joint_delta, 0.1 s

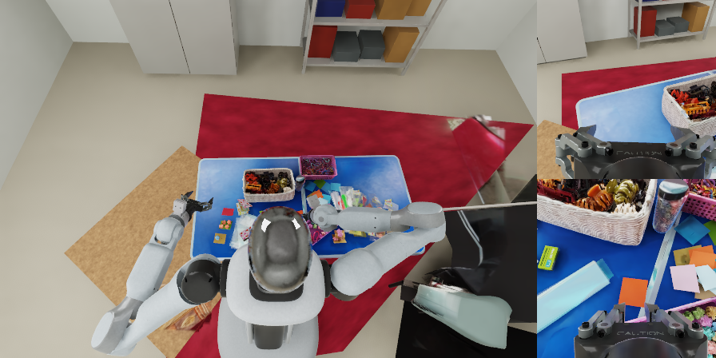R joints 21 31 -93 121 108 -18 43, 369 -169 107, 35 14 -93, 37 -93 0, 27. L joints 102 -39 -54 -126 -51 32 2, 417 316 242, 77 -24 -59, -30 -95 -1, 101. Camera -117 35 1432, 46 -2 -89, 0 -100 2

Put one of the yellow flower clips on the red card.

R473463536490534508529499
